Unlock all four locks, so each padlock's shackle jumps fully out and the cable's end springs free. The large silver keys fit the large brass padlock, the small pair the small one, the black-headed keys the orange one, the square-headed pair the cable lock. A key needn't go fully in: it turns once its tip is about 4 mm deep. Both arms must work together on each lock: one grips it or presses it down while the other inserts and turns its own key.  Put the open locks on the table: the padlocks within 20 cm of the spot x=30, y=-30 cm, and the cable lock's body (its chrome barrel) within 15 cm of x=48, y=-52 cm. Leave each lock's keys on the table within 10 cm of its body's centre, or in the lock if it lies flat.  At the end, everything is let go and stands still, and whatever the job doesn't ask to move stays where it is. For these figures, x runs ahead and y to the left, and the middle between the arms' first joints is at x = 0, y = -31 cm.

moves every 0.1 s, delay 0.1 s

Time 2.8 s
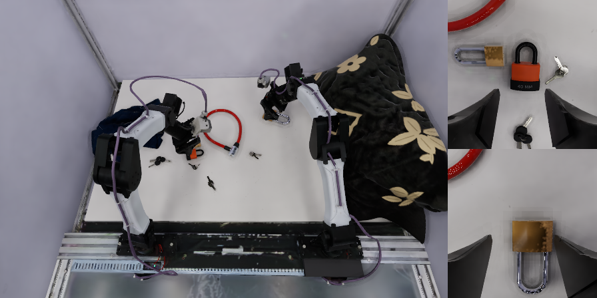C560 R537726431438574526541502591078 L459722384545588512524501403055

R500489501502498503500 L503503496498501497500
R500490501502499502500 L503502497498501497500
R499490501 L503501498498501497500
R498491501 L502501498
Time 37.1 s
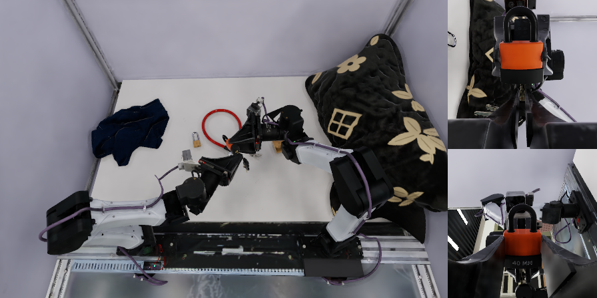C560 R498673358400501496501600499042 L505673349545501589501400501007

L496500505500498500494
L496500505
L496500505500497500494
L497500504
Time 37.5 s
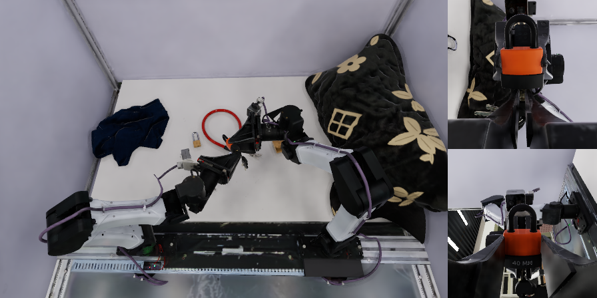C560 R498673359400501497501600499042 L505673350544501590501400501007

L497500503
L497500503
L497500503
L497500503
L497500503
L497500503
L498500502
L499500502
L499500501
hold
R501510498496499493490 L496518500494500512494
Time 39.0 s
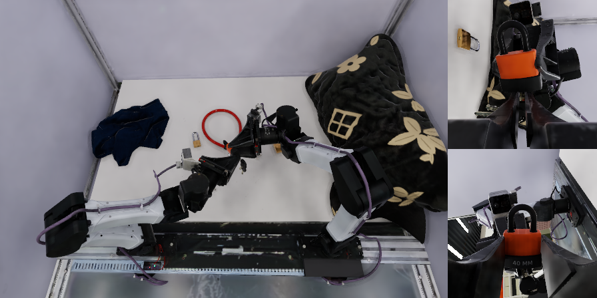C560 R498681358401512496513599490042 L504679350543515589516402509007

R503485498512500491490 L491502499489499514494
R503484499513500492490 L490501499490498513494
R504486498514500491490 L490502498489498513494
R503486498514499491490 L489502498489498513494
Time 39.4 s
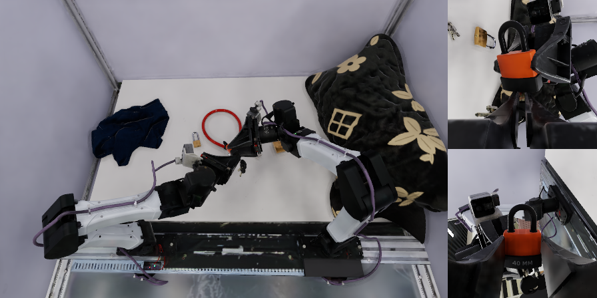C560 R499681358402522495522597496042 L504679350541528587528405517007

R504486499514499491490 L489501499489498513494
R504486499515499492490 L489501500490498513494
R505487499515499491490 L489501500490498513494
R503481501517499495490 L495490503493497508494
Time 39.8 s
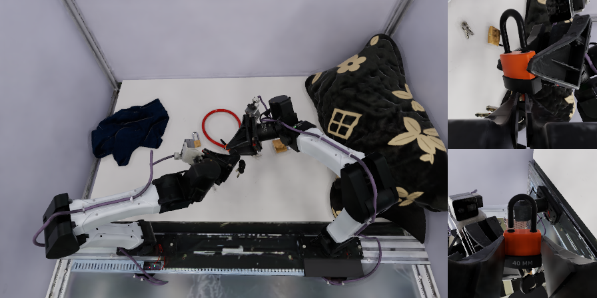C560 R498680358405530496530595504042 L503678350537539584538411525007

R500473502519497498490 L500478507496496503494
R501475501517497500490 L499479507498496500494
R501478500513498501490 L498482505499497498494
R502482498509498501490 L498485502500497496494
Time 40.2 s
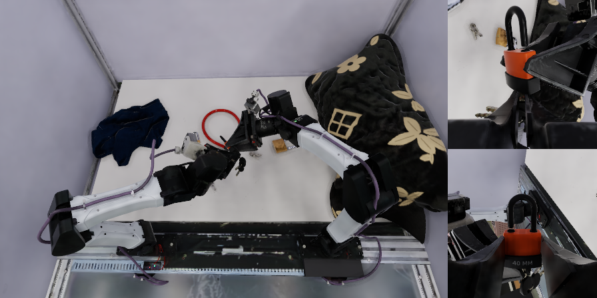C560 R498678359406534499534593515042 L504676351534545582544415529007

R502484497507499501490 L498487501500498496494
R502484497507499501490 L498486502500498496494
R502484497507499501490 L498486502500498497494
R502485498507499501490 L498487502501498497494
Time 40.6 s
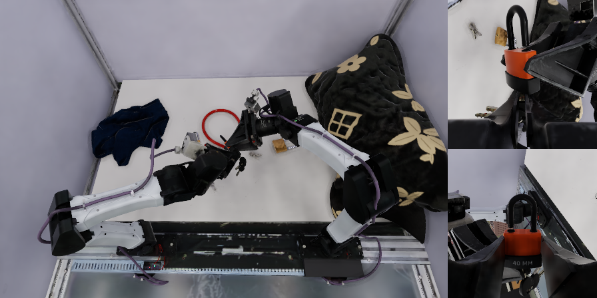C560 R498677359406535499534593516042 L504676351534546582543415530007

R501488498505499501490 L497490502501497498494
R501494497 L497495502
R500498496 L496498501
R500499496 L496499501
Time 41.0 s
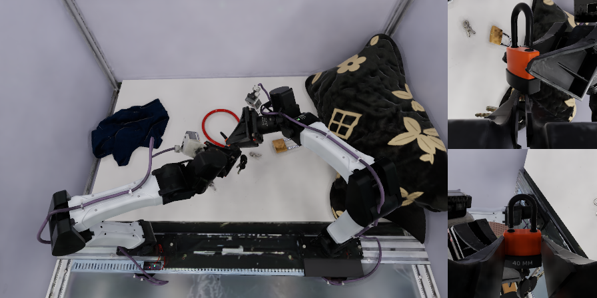C560 R498674360406534502534591523042 L504673351535545582540414530007

R500499496 L496500501
R500499496 L496500501
R500499496 L496500501
R500499497 L496500501
R500499497 L496500502
R500500498 L496500502
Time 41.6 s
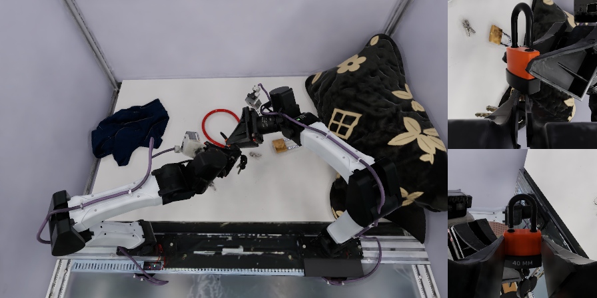C560 R498673359406534502534591523042 L504673351535545582540413530007

R500500498 L496500502
R500500498 L497500502
R500500498 L497500502
L497500503
L497500503
L498500501
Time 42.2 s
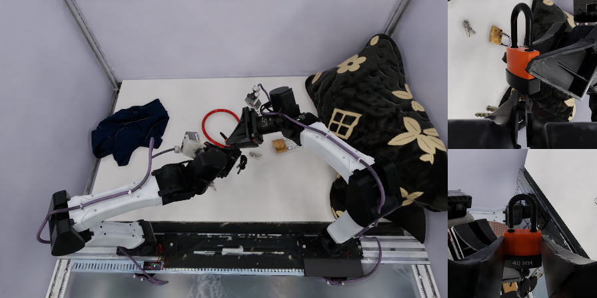C560 R498673359406534501534591522042 L504673351535545583540413530007

L499500500500500500494
R500500500 L501500498500501500494
R499500501 L503501495
R498500502 L505501492500503500494
R497501505 L508501489500504500494
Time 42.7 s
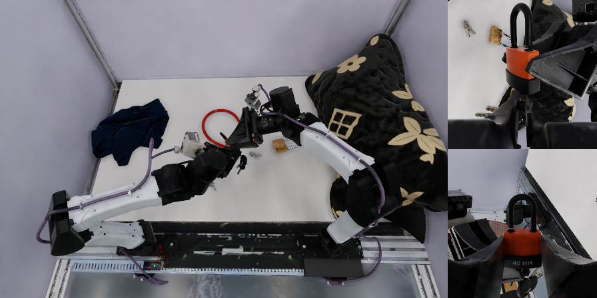C560 R498673359406534500533592522042 L504672350534544583540413530007

R495501509 L511502486499506500494
R492502514 L513503484499507500494
R490505520501503498490 L516502482498509499494
R488509526501504497490 L519502481497510498494
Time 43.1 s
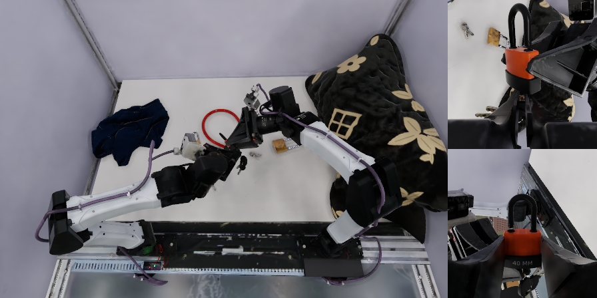C560 R498672358405533498531592521042 L504671349533542584540413528007

R500519531499512492490 L522515482495511499494
R513527534497520487490 L525526482493511499494
R537538539495532480490 L527554481487512505494
R559547545493543474490 L527581482482511511494
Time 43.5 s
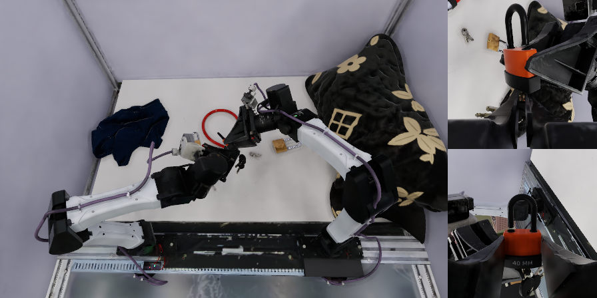C560 R497671358406533495532593519042 L503671350530540586540412527007

R582551549492552470490 L523609479474510522494
R597548551491556468490 L510631475467509533494
R604542554493557468490 L489644469459507548494
R609533555495557468490 L464656463453506562493
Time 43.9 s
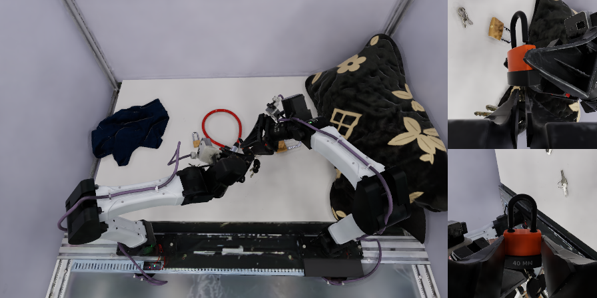C560 R514686362420557517556582490042 L517683352534547581538414534007

R610526556498556469490 L441654457446505574493
R611520555500554469490 L419653449440504583493
R595519544498545473490 L443613455443502569494
R581524536494538476490 L487560464451499543494
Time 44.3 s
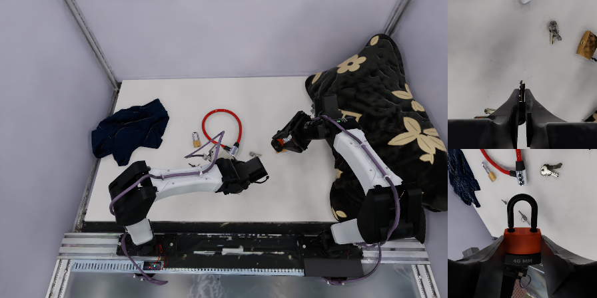C560 R543692373450575544561566456042 L508718352491579560573464558007

R562520532496529481490 L510534471464499521494
R551515533498524485490 L517528477472499509494
R535512529500516489490 L515530477479499502494
R524508525501511491490 L515532477483500498494
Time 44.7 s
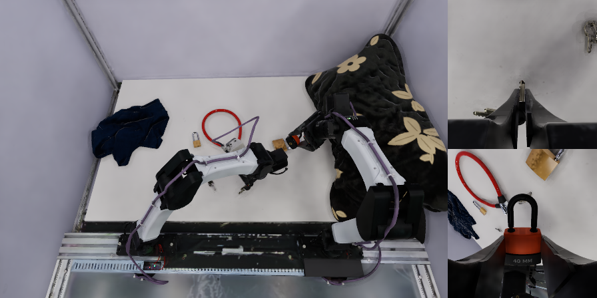C560 R555695377467582547557557441042 L512725355471585545576492564007

R519507523502509492490 L510530473484500497494
R518506521503509492490 L510528472484500497494
R518507521502509492490 L508528472484500497494
R519507521502509492490 L506529471483501498494
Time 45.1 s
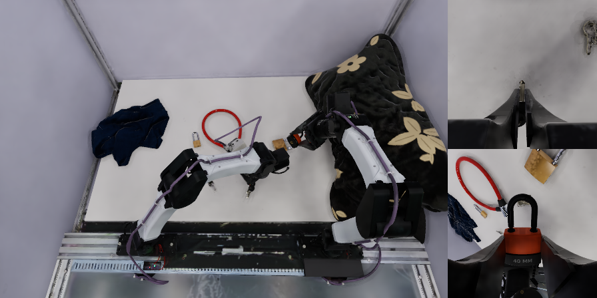C560 R556696378469582547556556439042 L513728356471585544576493565007

R519507521503508491490 L506530470483501498494
R519507521503508491490 L504530469483501499494
R518506519503508492490 L503530469483500499518
R516504517503507492490 L502530468482500500518
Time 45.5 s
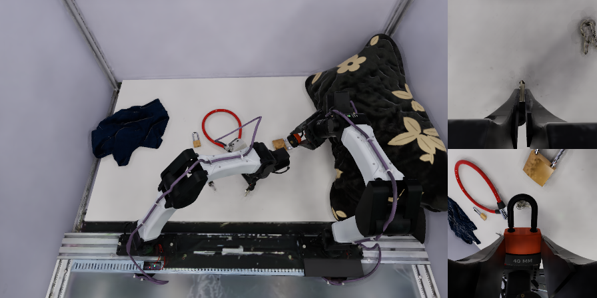C560 R557697379471583547556555438042 L514728357472585545576491564007

R513501513504506494490 L501530468482501500517
R509499508503504495490 L501530468482501500500
R506500504502502497490 L501529468482501500500
R503501500 L502527469483500500500
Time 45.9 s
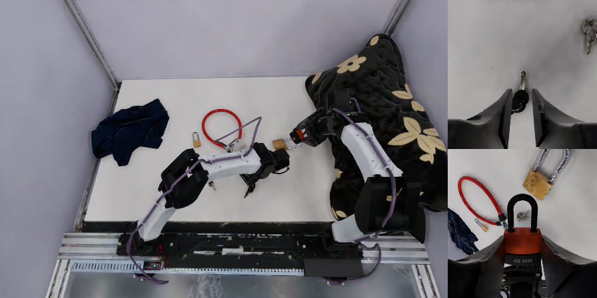C560 R560697383477583551555554436042 L514729356471585543576493565024

R501500499 L505519474485500498500
L506510479488500496500
R499500498 L506504482490500496500
R499500498 L505504483491500496500
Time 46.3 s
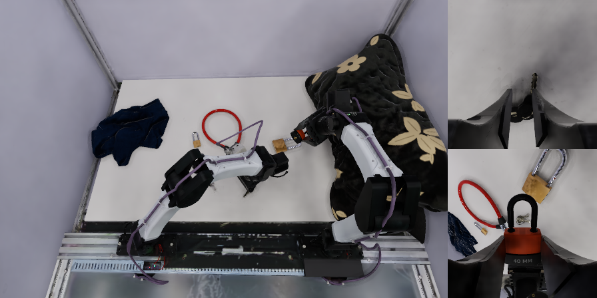C560 R561697384479583552555554436042 L513734354469587539576498565024

R499500498 L505504484491500496500
R499500498 L505504484491500497500
R499500498 L504504487493500497500
R499500498 L503503488494500498500
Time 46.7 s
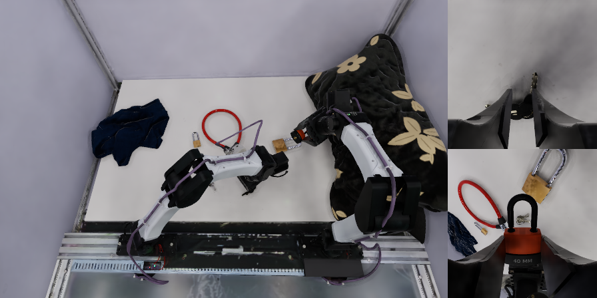C560 R561697384479583552555554436042 L513734352470588537576499565024

R499500498 L503503489494500498500
R499500498 L503503489494500498500
R499500498 L502503490495500499500
R499500498 L502503491495500499500
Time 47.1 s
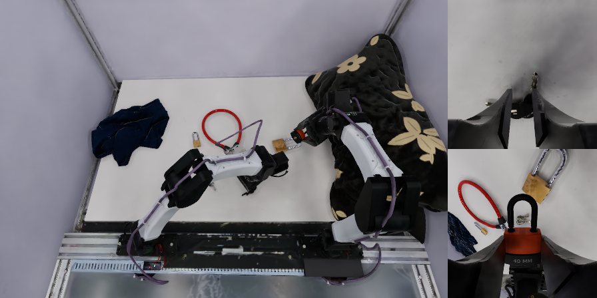C560 R561697384479583552555554436042 L514734352471589535576499565024

L501503493496500500500
L500503493497500500500
L500503494
L500503495
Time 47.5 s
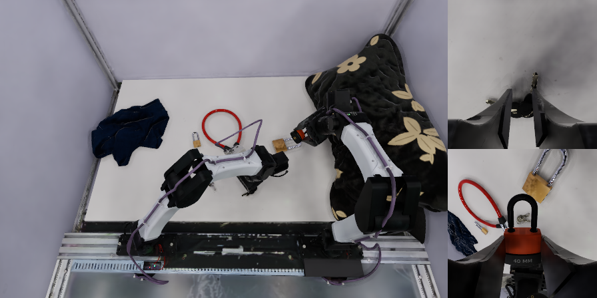C560 R561697384478583551555554436042 L514734351472590534575499566024

L500503495
L499503495
L499503495
L499503496
L499503496
L499503496
L499503496
L499503496
L499503496
L499503496
L498503496
L497500495
L496497495498500502500
L495491494498500503500
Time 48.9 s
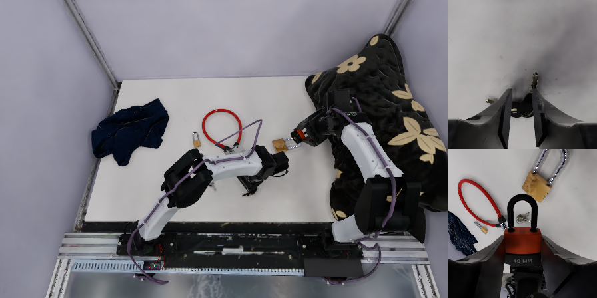C560 R561697383478583551555554436042 L514734350472590532575500566024

L493485494498501504500
L491473494498501505500
L491462497499501505500
L493446502502502504507
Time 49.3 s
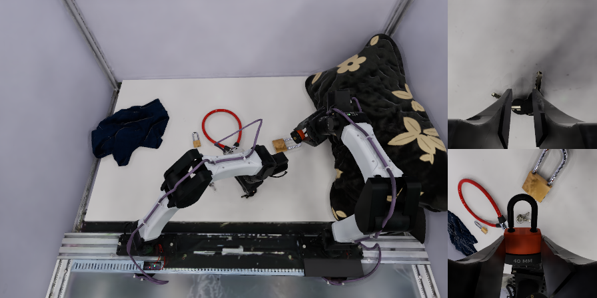C560 R561697383478583551555554436042 L513733347470592526575506566024

L496434507505504502507
R503502501500501498490 L492427514507504500506
R505502502500502497490 L487423520509505498500
R504511497499503492490 L475432531511502495500
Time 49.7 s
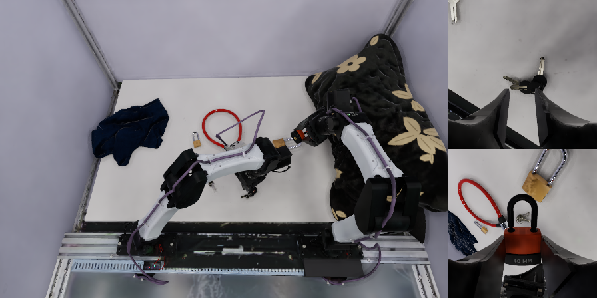C560 R561697383478583551555554436042 L513722346469592524577510563031

R503519492498505486490 L465443540513500493500
R493537476495502478490 L447459549513495495500
R482550464493499473490 L436473552513493498500
R470548456496493469490 L434480553514491499500
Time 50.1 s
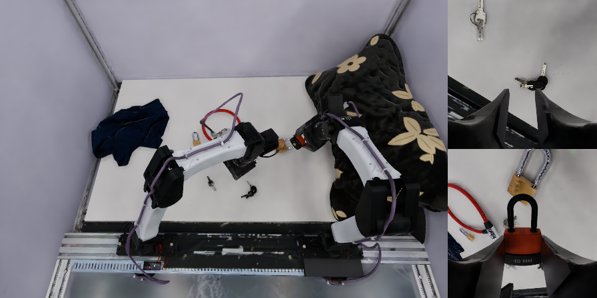C560 R560704378489587548562544435042 L502710351473593525577505564031

R465540455499490466490 L435483553515491500500
R462533462507487466490 L438487558518489499500
R460531468513485468490 L440490563520488498500
R470535473513488471490 L440506561520488499500
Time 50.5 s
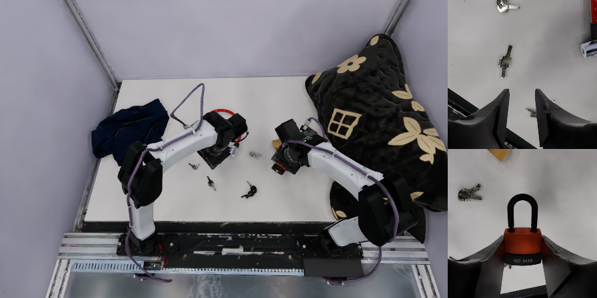C560 R543717360503590544584521450042 L481711361471593523568504573031

R479537480513490473490 L442520559519488501500
R490534491510496478490 L449526545515490504500
R498529497508499483490 L458524535512492505500
R504522502506502489490 L473515526511495506500
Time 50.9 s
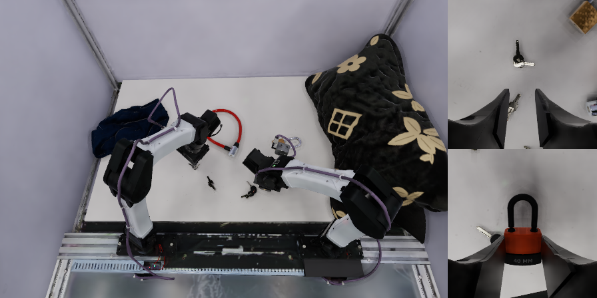C560 R532727350512585550595505468042 L464722369468592521559502581031

R506519502504502493490 L481511519509497507500
R509517502503503493490 L486506516508498507500
R509516502503502493490 L486504515507498507500
R509515502503502493490 L486499515507498507500
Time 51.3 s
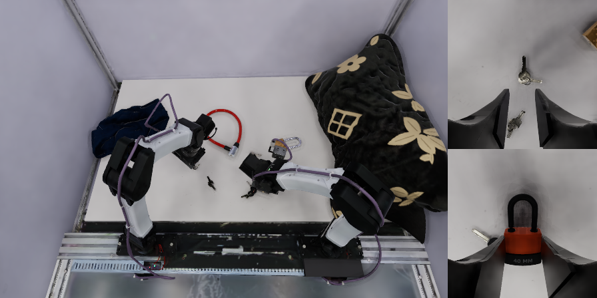C560 R532730350514585551595504468042 L461727369467592520558502582031

R510514501503502493490 L486496516507498507500
R510513501503502492490 L487494517508498507500
R510512501502502492490 L487493517508498507500
R511511500502502492514 L487493517508497507500
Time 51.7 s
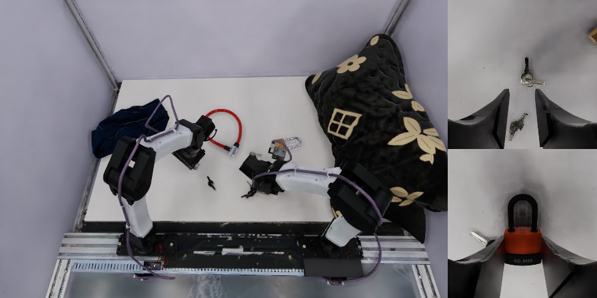C560 R532732350513585551595504468042 L460729368467592519558504581031

R511510500502502492513 L487493517508497507500
R512509500502502492512 L487493517508497507500
R513509499502502491500 L488493517507498506500
R514507498501502490500 L490493515507498505500
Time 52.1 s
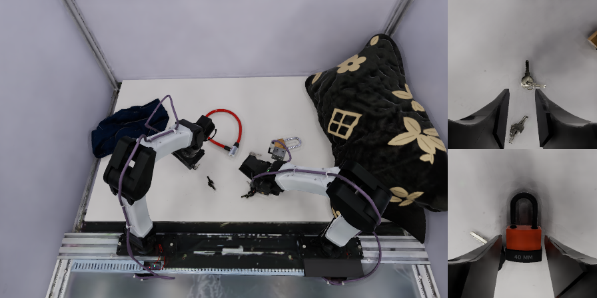C560 R532733350513585552595504468054 L459729369465591520557504582031

R515505497501502490500 L494494512506499504500
R517499495500502489500 L498494509504499502500
R518493494499502488500 L501495506
R518482494499502488500 L502497504
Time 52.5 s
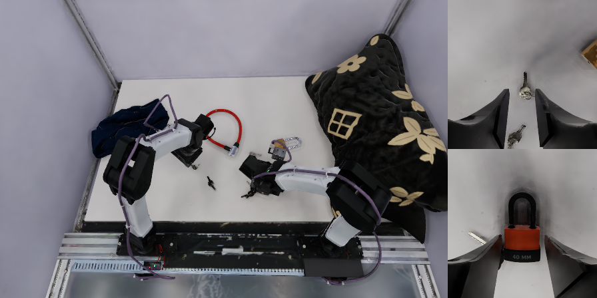C560 R533733349515585551595503468054 L457727372461589524556503583031

R516469496500502490500
R515457497501499491500 L500502497
R515450496501497491500 L500501497
R503447509503494492500 L500501497
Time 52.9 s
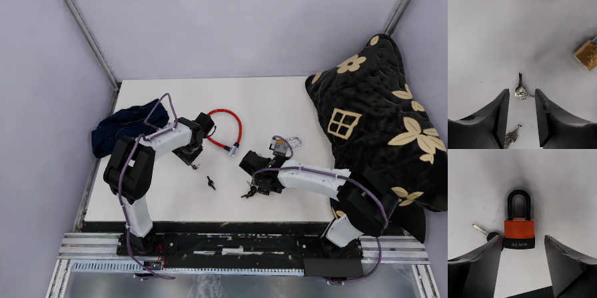C560 R533723349515585550595502468054 L457727373461588525556501583031

R491447521504491493500 L500501497
R472463543506490494500 L500501497
R459480559507490494500 L500501498
R459505564503491489500 L500501498
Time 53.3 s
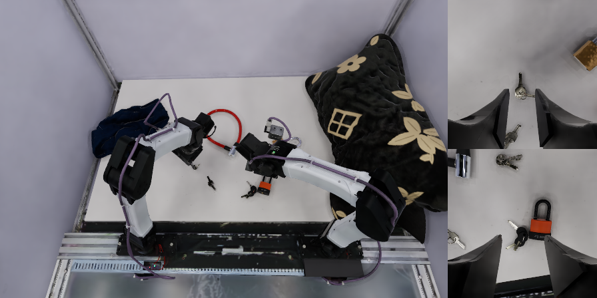C560 R524704357506581558597509477054 L457727373461588525556501583031

R460517563500492487500 L501501498
R465504553501494490500
R470487546503496494500
R486487526502498495500
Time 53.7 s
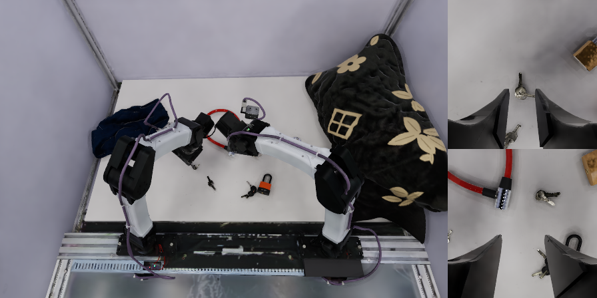C560 R509704376505580560599506484054 L457727373461588525556501583031

R499497512500499493500
R509513501497500491500
R510519498496501490500
R508518499497501491500
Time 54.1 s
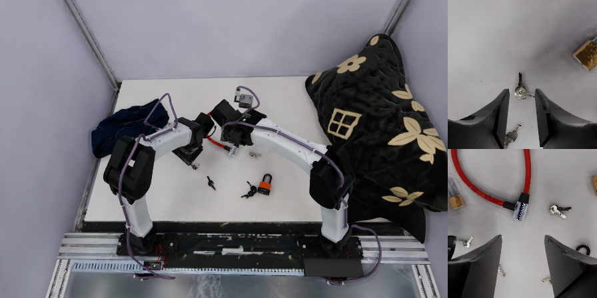C560 R505698381502577563599508487054 L457727373461589525556501583031

R508517500497501492500
R507515501498501493500
R505507502500501495500
R504500502502501497500
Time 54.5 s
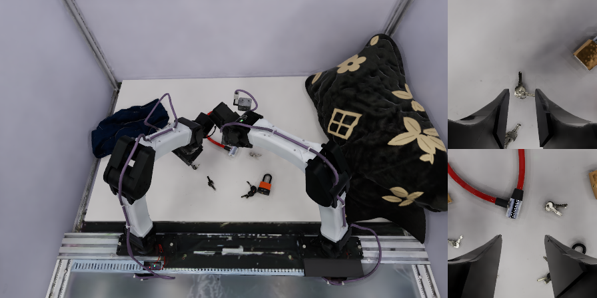C560 R506703380506580560599502487054 L457727373461589525556501583031

R502496503
R501496502
R499497501
R499497501
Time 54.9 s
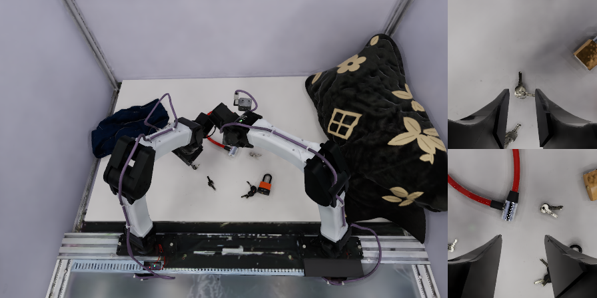C560 R507703381509579561599500486054 L457727373461589525556501583031

R498498500
R498498500
R498498500
R498498500
R498498500
R498498500
R498498500
R498498500
R498498500 L500503501501500500490
R498498500 L501505502502500499490
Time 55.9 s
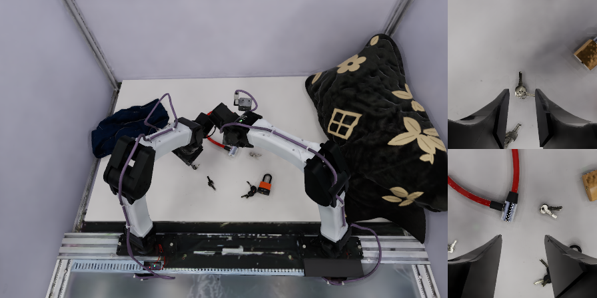C560 R508703381509578561599500486054 L457727373461589525556501583030

R499498501 L501508502503500499492
R499498501 L501509502
L502511505503500498500
L503512507504500498500
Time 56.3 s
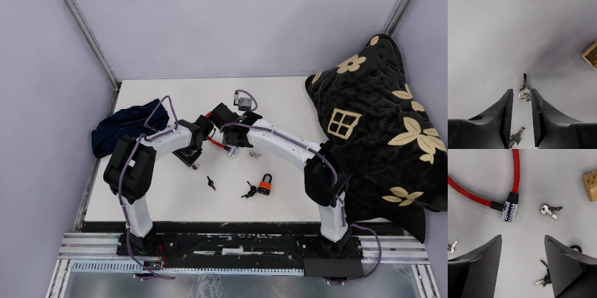C560 R507703381509578562599500486054 L456729371461589524556503583022

L503514506503500499500
L503514504
L502511504
L501509504502500499500
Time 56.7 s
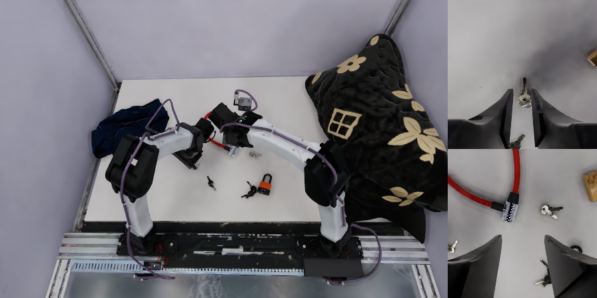C560 R507703381509578562599500486054 L456733371461589524556502583022

L501507504
L501506504
L501505502501500500500
L501504502
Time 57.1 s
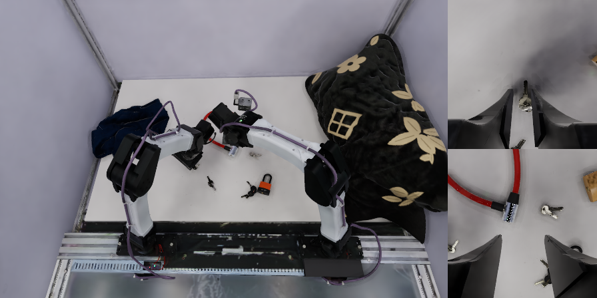C560 R507703381509578562599500486054 L456735371461589524556503583022

L501503503
L501502503
L501502503
L501502503
L501502503
L501502503
L501502503
L501502503
L501502503
L501502503
L500502502
L500502502
L500502502
L500502501
L500502501
L501502501
L500502501
L500502500
hold
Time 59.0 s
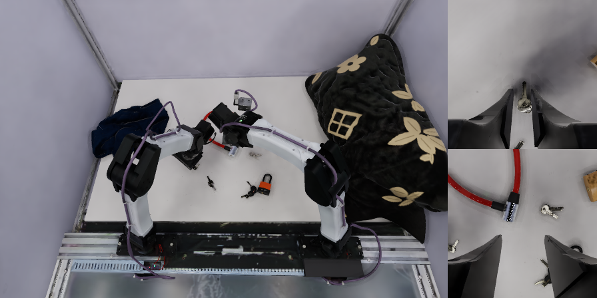C560 R507703381508578562599500486054 L456735372461589525556502583021

L500502500
hold
L500502499500500500478
L500502499500500500478
L499502496498500501487
L496502493497500501494
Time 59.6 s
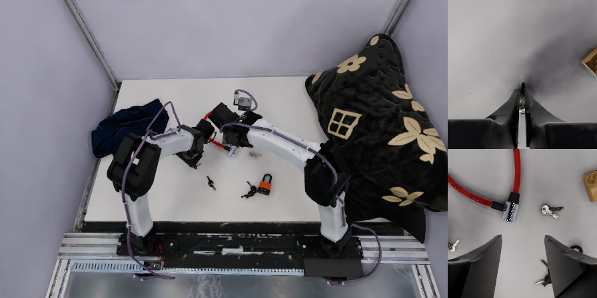C560 R507703381508578562599500486054 L457735374462588527555498583006

L496502493497500502494
L496502493497500502494
L497502493497500501494
L496502493497500501494
L496502493497500502494
L497502493497500502494
L497502493497500501494
L496502493497500501494
L496502493497500501494
L497502493497500501494
L497502493497500501494
L497502493497500502494
L497502493497500502494
R497499502501500501500 L496499491496500502494
R494497505502499503500 L494497490495500502494
R516495524505502503500 L493491489494500503494
R538493541508504503500 L494485488494500503494
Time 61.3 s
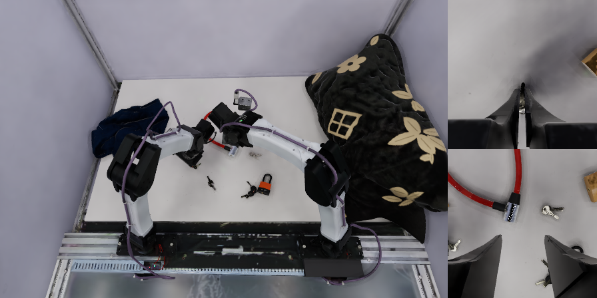C560 R507702382507578562599502486054 L457735374462588527555498583006

R565495551508508500500 L494473488494500503494
R582502552506511497500 L495461491496500502494
R548511532502505496500 L500445501504500499494
R509519512500497496500 L503432507511500496494
